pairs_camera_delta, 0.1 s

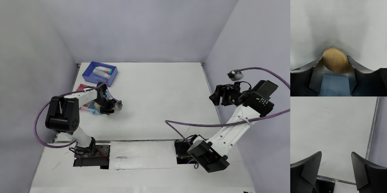R 373 -5 660, -19 -39 90, 97 -19 12, 61. L -251 103 909, 37 52 77, -13 85 -51, 40. Camera 855, 2 -52 -86

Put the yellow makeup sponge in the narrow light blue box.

R: position x=+0 y=+0 z=+0 grip=+1 | L: position x=-1 y=-1 z=-2 rotation rx=+0.3 ry=-0.1 rz=+0.1 grip=-40
